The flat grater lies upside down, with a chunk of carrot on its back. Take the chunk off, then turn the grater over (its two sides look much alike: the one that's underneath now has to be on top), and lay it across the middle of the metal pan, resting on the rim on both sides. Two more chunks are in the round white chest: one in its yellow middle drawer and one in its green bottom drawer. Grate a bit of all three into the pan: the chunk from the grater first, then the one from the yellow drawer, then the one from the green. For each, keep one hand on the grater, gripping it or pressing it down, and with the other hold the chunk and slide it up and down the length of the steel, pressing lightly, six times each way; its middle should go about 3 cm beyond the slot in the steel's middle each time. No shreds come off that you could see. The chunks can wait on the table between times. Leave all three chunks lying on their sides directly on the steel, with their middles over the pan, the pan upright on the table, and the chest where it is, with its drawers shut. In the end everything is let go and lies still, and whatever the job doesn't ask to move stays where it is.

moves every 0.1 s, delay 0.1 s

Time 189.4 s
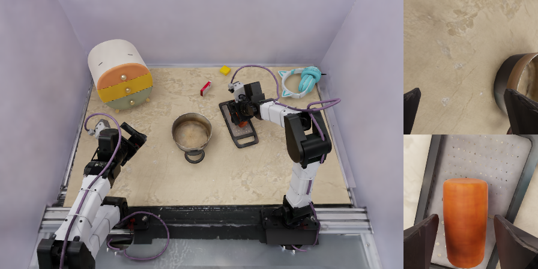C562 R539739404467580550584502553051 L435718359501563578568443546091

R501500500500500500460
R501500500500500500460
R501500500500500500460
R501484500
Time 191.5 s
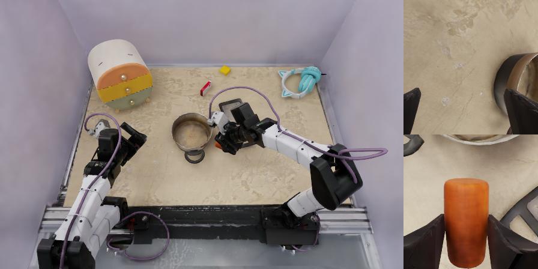C562 R521723360446581523540501592043 L435718359501563578568443546091

R482494452499481503490
R482498453499482503490
R483502452499482502490
R483504454499483503490
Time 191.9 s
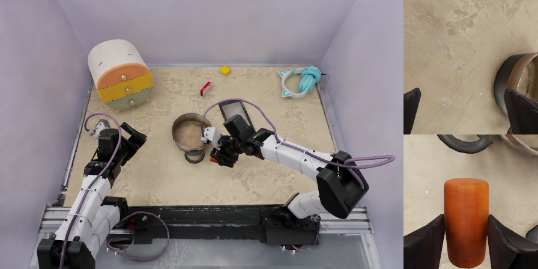C562 R516725346443581512522501597043 L435718359501563578568443546091

R482508458500484504490
R483510465500486505490
R483509472501488505490
R485501484501491506490
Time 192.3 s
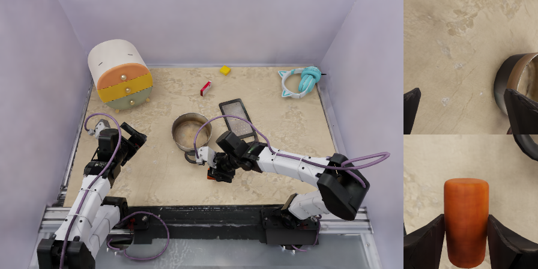C562 R513731332444583501506503600043 L435718359501563578568443546091

R487503492501494506490
R490507497500497505490
R492512496500498504490
R493510496499498503490
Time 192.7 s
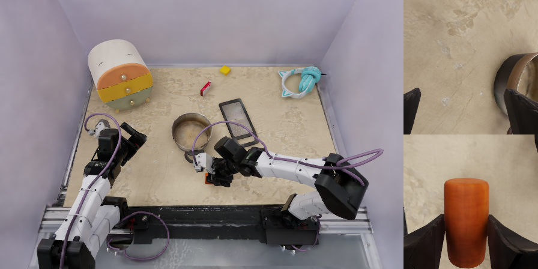C562 R511734330442581500502501600043 L435718359501563578568443546091

R492506497499498504490
R492503499500498504490
R493504499500498504490
R494505498499498503490
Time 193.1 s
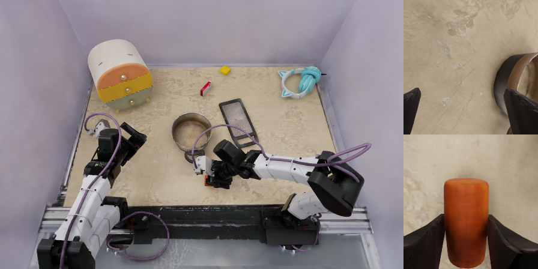C562 R511737329442581499501501600043 L435718359501563578568443546091

R494505498499499503490
R494503498499499503490
R494500498499499504490
R494498498499499503490
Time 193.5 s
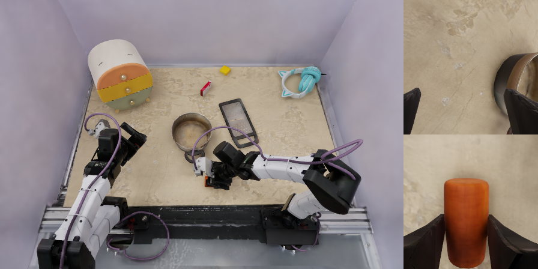C562 R511740329442581500501501600043 L435718359501563578568443546091

R495498497499499503490
R496498497498499502490
R496498497498499502490
R497498496
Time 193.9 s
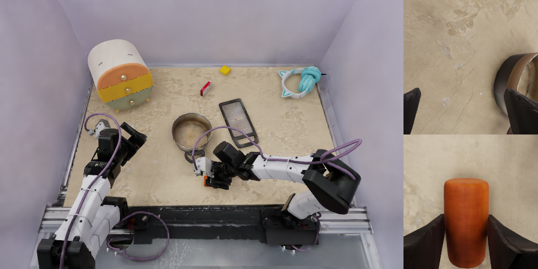C562 R510740330441580500501501600043 L435718359501563578568443546091

R497498497
R498498498
R498499499
hold
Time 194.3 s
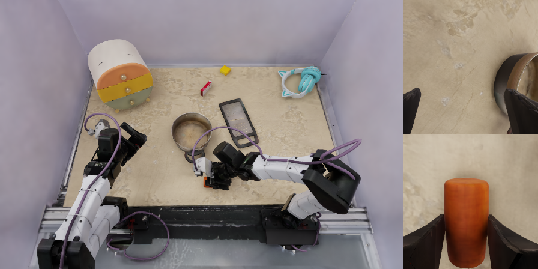C562 R510740329440580498499502600043 L435718359501563578568443546091

hold
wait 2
R500499501500500500518
R500499501500500500518
R500499501500500500517
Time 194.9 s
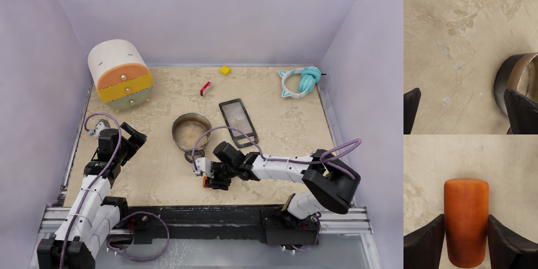C562 R509740329439580498499502600051 L435718359501563578568443546091

hold
hold
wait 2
R500482501
R500465501
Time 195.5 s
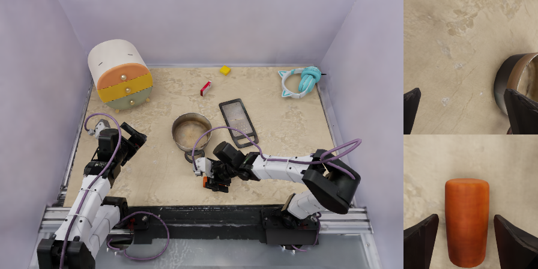C562 R509739329439580498499502600060 L435718359501563578568443546091

R506456508500512500478
R513455515499524500478
R525475520497537498485
R531493524494546495500
